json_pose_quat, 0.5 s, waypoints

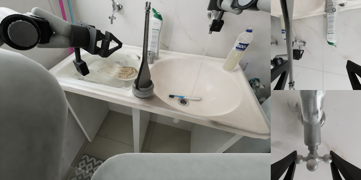R 754 -305 301, 92 -28 -27, 29 96 1, 52. L 480 148 259, 65 -63 -42, 69 72 -1, 89. Base. Camera 62 61 457, 70 1 -72, 0 -100 -1
{"right": {"position": [0.754, -0.305, 0.301], "rotation": [0.600, 0.117, 0.787, -0.086], "gripper": 0.052}, "left": {"position": [0.480, 0.148, 0.259], "rotation": [0.500, 0.310, 0.782, -0.205], "gripper": 0.089}, "base": [0.000, 0.000, 0.000]}

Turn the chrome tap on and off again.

{"right": {"position": [0.754, -0.306, 0.302], "rotation": [0.598, 0.026, 0.800, -0.037], "gripper": 0.049}, "left": {"rotation": [0.500, 0.311, 0.782, -0.205]}, "base": [0.000, 0.000, 0.001]}
